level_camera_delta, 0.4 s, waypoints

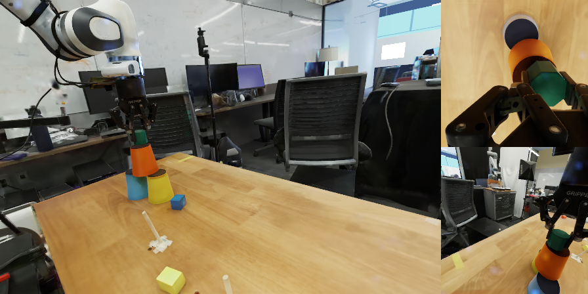R -256 135 638, -3 100 1, 69 1 72, 38. Camera 331, -3 29 96, 99 10 0

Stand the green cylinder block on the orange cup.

R500501494498501497463
